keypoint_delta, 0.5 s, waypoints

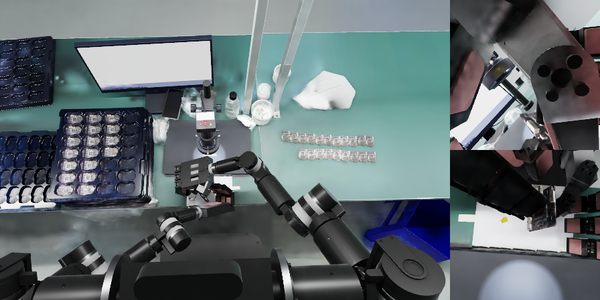R -90 1394 316, -26 54 -80, -48 65 59, 72, tips -30 89 163, -14 164 189, -20 188 165, -17 207 137. L -49 1398 370, -23 74 63, -91 6 -41, 0, tips -14 -101 156, -23 -89 112, -30 -107 89, -29 -126 65. Camera 1466, 1 94 34, 100 -1 0

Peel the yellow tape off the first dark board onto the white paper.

R501505499497503502501497497t500500500i499499500m500500500r499499500 Lt500500500i500500500m500500500r500500500
